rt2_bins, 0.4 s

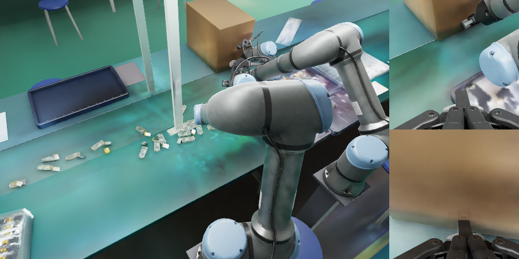R 861 -369 31, 71 12 -69, 17 -99 0, 0. L 555 -134 196, 67 -42 -62, -53 -85 0, 0. Camera -161 495 956, 56 -33 -76, -50 -87 0

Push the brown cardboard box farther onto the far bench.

0 134 128 132 128 128 128 255 128 128 128 128 128 128 254
